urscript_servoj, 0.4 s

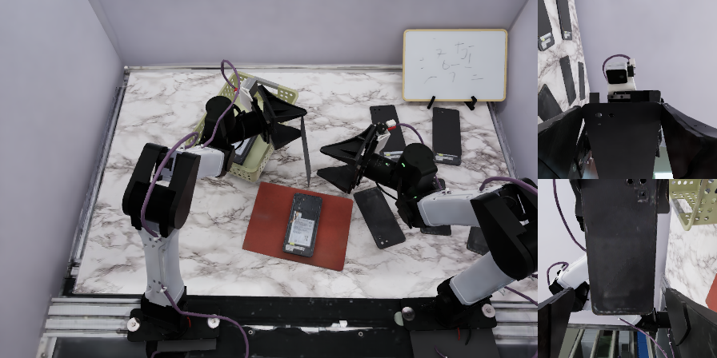R joints 22 91 28 64 -38 89, 300 -46 198, 52 86 0, 1 0 -100, 92. L joints -19 116 62 55 51 -90, 408 9 199, 35 -94 0, -1 0 100, 75. Camera -155 76 940, 49 0 -87, -3 -100 -2
servoj([0.3760, 1.5804, 0.4813, 1.1099, -0.6562, 1.5605]) # right
rq_move(1) # right
servoj([-0.3319, 2.0233, 1.0790, 0.9591, 0.8878, -1.5678]) # left
rq_move(47) # left

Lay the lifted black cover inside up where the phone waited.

servoj([0.4304, 1.5856, 0.4791, 1.1266, -0.6113, 1.5690]) # right
rq_move(0) # right
rq_move(86) # left
